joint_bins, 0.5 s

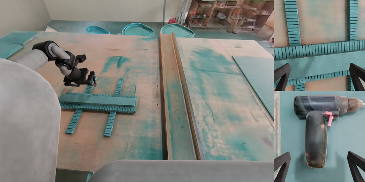R joints -33 94 -66 -56 86 4 -40, 282 -719 135, 54 -11 -83, -19 -98 0, 87. L joints -35 54 -27 -89 78 66 6, 550 307 129, 32 -21 -92, -13 -97 18, 90. Torso joints 678. Base. Camera 66 58 585, 70 0 -72, 1 -100 1

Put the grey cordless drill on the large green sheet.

done
